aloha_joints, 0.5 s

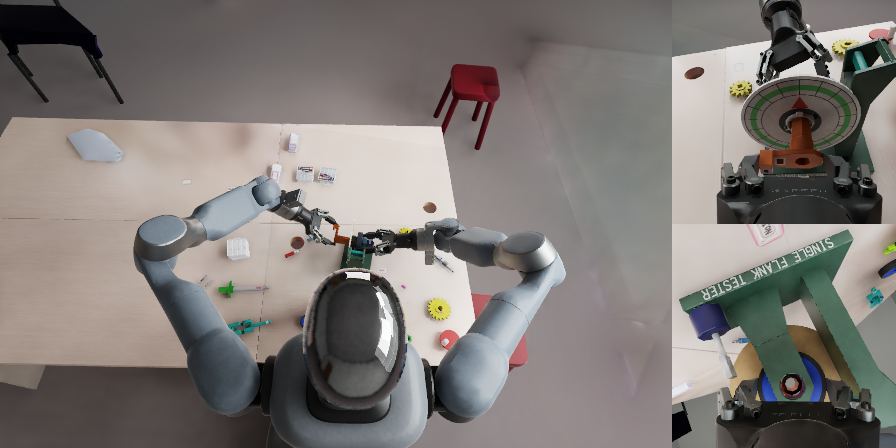R joints 25 51 -106 70 -73 -19 60, 500 -51 113, 5 97 -25, -89 15 43, 72. L joints -30 -52 84 -74 -55 -3 53, 526 27 121, -7 -71 -70, -98 17 -8, 68. Camera -116 27 1247, 52 0 -85, 2 -100 1
[-0.525, -0.906, 1.464, -1.292, -0.956, -0.059, 0.916, 0.66, 0.442, 0.884, -1.856, 1.214, -1.280, -0.335, 1.051, 0.70]

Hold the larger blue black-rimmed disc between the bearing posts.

[-0.525, -0.913, 1.463, -1.295, -0.957, -0.052, 0.909, 0.26, 0.442, 0.884, -1.856, 1.214, -1.280, -0.335, 1.051, 0.29]
